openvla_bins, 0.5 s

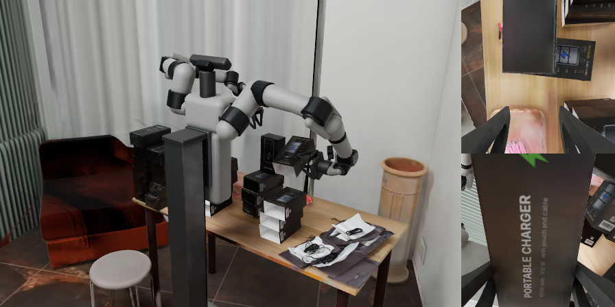R 287 32 1742, -77 -20 60, 28 75 60, 62. L 125 -134 2015, 35 93 11, -64 33 -70, 45. Camera 969, 0 -94 -34

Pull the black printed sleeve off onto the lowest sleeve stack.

125 174 113 89 117 157 164 150 131 107 160 112 159 92
